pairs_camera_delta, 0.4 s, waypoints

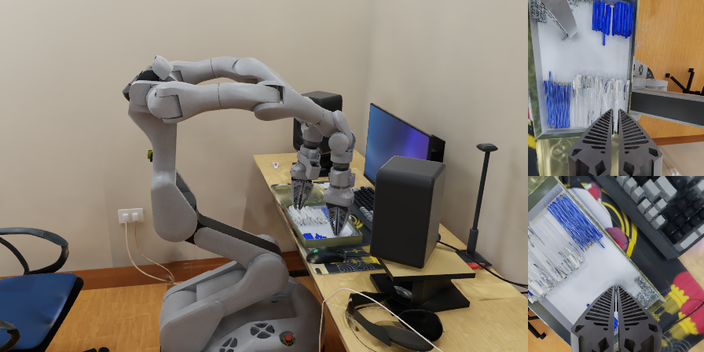R 261 198 1799, 0 94 34, 86 18 -49, 3. L 129 113 1928, -17 92 35, -96 -7 -28, 11. Camera 823, 0 -94 -34

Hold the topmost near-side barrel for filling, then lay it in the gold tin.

R: rotation rx=+0.1 ry=+0.1 rz=+0.0 grip=-3 | L: position x=-2 y=+11 z=-4 rotation rx=-0.7 ry=-0.8 rz=+5.3 grip=+2
